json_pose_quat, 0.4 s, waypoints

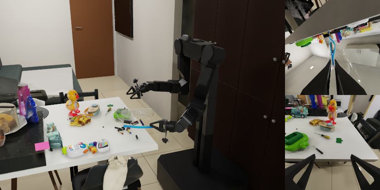R 439 -238 82, 93 -1 -37, -1 -100 1, 99. L 462 285 75, 85 -52 0, 50 81 29, 10. Camera 1034 1684 820, -32 -88 -34, -94 34 0
{"right": {"position": [0.439, -0.238, 0.082], "rotation": [0.005, 0.828, -0.001, 0.561], "gripper": 0.099}, "left": {"position": [0.462, 0.285, 0.075], "rotation": [0.701, 0.291, 0.645, -0.088], "gripper": 0.010}}

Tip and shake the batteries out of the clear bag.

{"left": {"position": [0.467, 0.288, 0.077], "rotation": [0.692, 0.293, 0.654, -0.088], "gripper": 0.000}}
